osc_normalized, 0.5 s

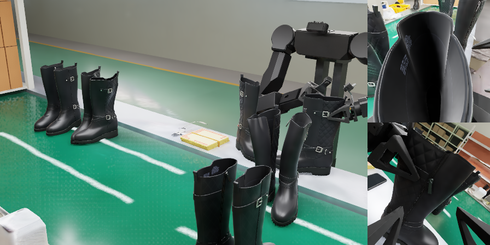R 459 147 254, 85 52 -14, 51 -71 49, 75. L 523 235 253, 43 -83 -34, -89 -46 -1, 50. Base. Camera 2009 834 769, -69 -64 -34, -68 74 0

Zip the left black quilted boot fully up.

[0.000, 0.000, 0.000, 0.000, 0.000, 0.000, -0.49, -0.005, 0.007, -0.009, 0.013, 0.004, -0.003, 0.85, 0.000, 0.000, 0.000]
